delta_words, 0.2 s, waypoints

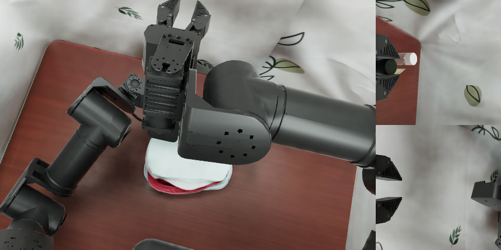R -2 573 368, 16 52 84, -98 -3 20, 29. L 106 847 247, 93 33 -14, -15 1 -99, 25. Camera 1018, 0 96 27, 100 0 0

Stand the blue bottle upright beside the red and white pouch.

R right 0 tipaway 0 open 1 L left 3 down 4 near 5 tipaway 1 ccw 4 tipright 4 close 13
